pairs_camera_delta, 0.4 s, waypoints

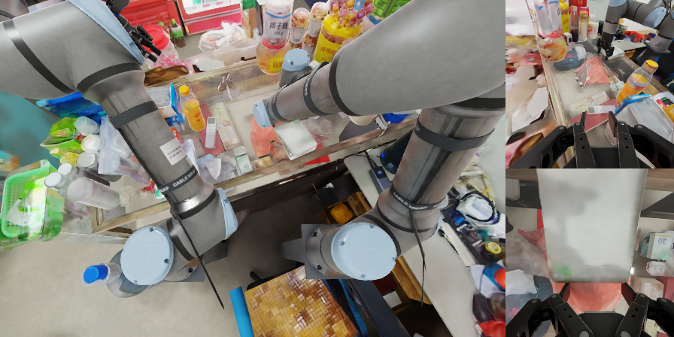R 128 -200 874, 0 38 93, -91 39 -16, 88. L -364 -425 756, 71 43 56, -12 86 -50, 42. Camera 737, 1 -37 -93

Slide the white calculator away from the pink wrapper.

R: position x=-1 y=+11 z=-6 rotation rx=+0.2 ry=-1.6 rz=-3.7 | L: position x=+0 y=+0 z=+0 rotation rx=+0.2 ry=+0.1 rz=-0.4 grip=+1
